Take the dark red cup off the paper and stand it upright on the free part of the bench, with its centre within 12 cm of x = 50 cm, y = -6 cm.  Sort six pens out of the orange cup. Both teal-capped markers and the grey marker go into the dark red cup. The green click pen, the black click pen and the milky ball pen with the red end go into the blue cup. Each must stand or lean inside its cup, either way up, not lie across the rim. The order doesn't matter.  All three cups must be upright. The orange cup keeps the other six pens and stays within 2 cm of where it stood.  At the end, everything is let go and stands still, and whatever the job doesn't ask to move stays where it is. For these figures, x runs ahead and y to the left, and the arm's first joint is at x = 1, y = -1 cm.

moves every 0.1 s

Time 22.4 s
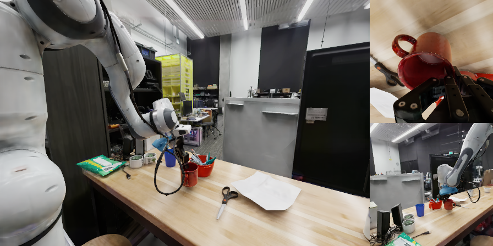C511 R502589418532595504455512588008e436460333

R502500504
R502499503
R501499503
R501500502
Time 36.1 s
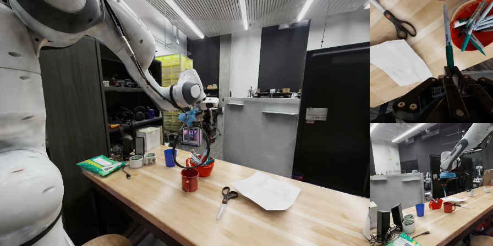C511 R534557422535593513466499594011e437459330

R492497492
R493497492
R493497492500500498490
R494496493
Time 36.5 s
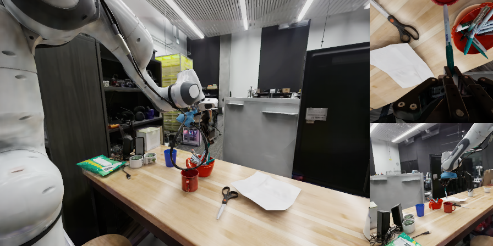C511 R532558420535593513467500594011e436459328

R495496495
R496495497
R497495499
R498495500
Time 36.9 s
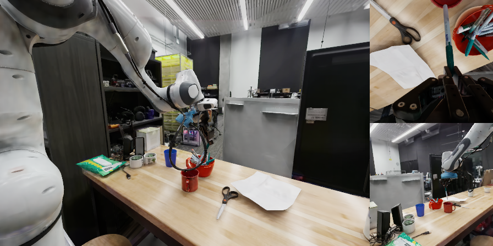C511 R532558419535593512468500595011e435458327

R498495500
R498495501
R498495501
R498497501
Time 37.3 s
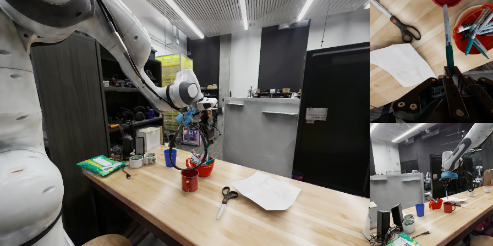C511 R531557418537592513467500594011e435458326

R498498501
hold
hold
hold
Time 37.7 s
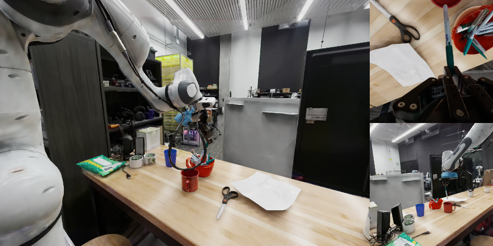C511 R531557419537592513467500594011e434458326

R502501500
R502501500
R502501500
R502501500
hold
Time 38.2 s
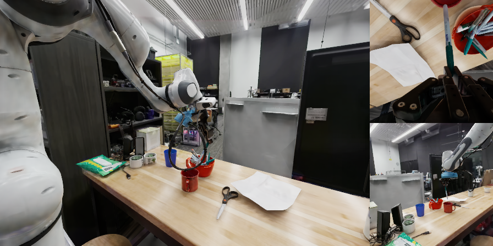C511 R531557419537592513467500594011e434458326

hold
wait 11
R498503500
R496507500
R490519498
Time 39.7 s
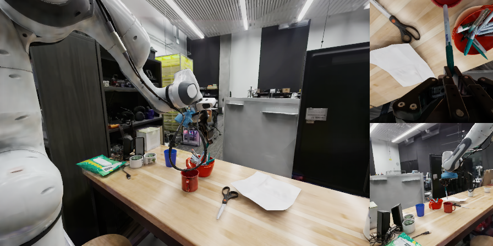C511 R531558419537592513466500594011e435458326

R484529496
R478538493
R475542492
R476539491
